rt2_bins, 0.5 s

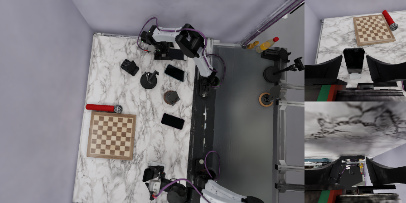R 240 -480 11, -40 0 -91, -4 -100 2, 86. L 327 275 166, 93 -11 -36, -12 -99 -1, 87. Camera 333 -54 1054, 1 -8 -100, -100 -8 0

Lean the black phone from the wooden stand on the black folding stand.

0 128 128 128 128 129 127 154 98 131 151 127 129 126 1
